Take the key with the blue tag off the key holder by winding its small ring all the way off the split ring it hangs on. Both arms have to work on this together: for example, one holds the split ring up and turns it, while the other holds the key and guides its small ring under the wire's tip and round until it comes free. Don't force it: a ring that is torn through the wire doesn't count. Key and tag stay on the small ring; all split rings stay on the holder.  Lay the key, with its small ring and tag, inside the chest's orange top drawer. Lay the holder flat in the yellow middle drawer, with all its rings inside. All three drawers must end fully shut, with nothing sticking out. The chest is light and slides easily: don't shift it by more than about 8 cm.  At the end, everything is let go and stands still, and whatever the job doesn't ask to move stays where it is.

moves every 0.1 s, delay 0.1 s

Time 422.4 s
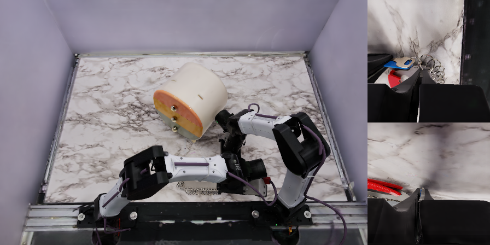C560 R536739329481594473597515483004 L537735316520597509484512402003

R498500501
R498500501
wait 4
R500500500 L501501499
R501499499
R503499498 L501502500
R505499496 L501503500
R505499495 L501504500
R506499495 L501504499
R507499495 L501505499
R507499495 L501505500
R508498494 L501505500
R509498494 L501506499
R509498494 L501506499
R509498494 L501506499
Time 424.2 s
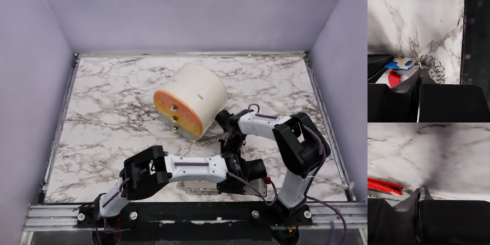C560 R536739329480594473597516482004 L537735316520597509484512402003

R509498493 L501506500500501500514
R509498493 L501506500500501500510
R509499493 L500506501500500500508
R510500490498499498497 L492507503501500504500
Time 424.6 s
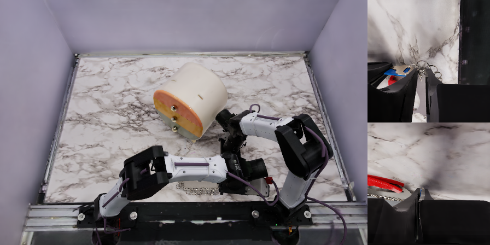C560 R535739330477595477597519483004 L540734315525597507484511402014

R511501488496499497497 L487507504502499506500
R509500490496499497497 L486506504502499506500
R507500493497498497497 L487504504502499505500
R506500494497499497497 L489501505502499504500
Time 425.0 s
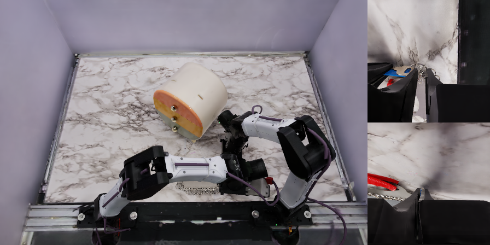C560 R537739329477594477597519482003 L540735314525597507484511402014

R504500495498499497497 L492498505
R503500497 L494496505
R502501499 L495496504
R502501500 L495496504
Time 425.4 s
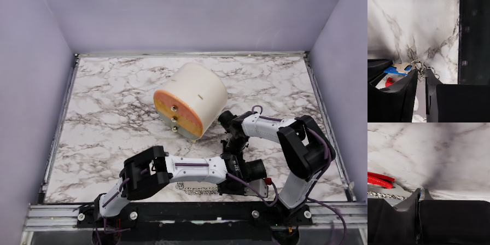C560 R537739328478594475597518483004 L539736315524597507484511402014

L495496504
L495496504
L495496503
L497496502
R498500502 L500496502
R498501503 L502496501
